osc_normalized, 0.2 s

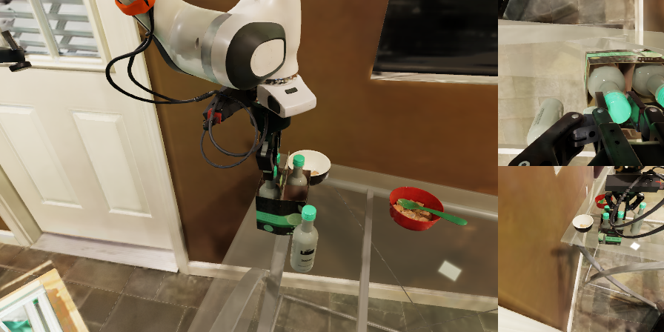R 525 43 170, 0 0 -100, 84 53 0, 26. Camera 150 -310 585, 53 58 -62, 74 -68 -1

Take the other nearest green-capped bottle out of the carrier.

[0.003, -0.003, 0.267, 0.000, 0.000, 0.000, 1.00]
